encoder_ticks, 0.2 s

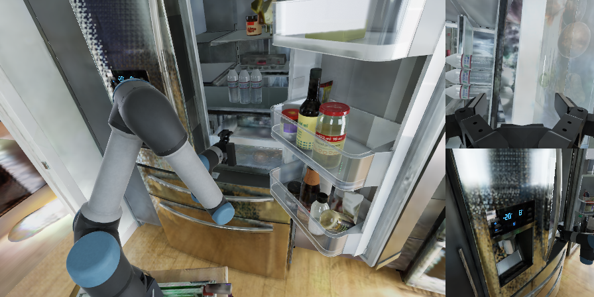R joints -218 -54 127 -238 -60 75, 630 -164 177, 97 -12 -22, -23 -11 -97, 85. Camera -158 -469 705, 76 34 -55, 34 -93 -11
-433,1430,3490,-655,1370,2899,85

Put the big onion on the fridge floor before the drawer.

-428,1276,3474,-312,1357,2668,85
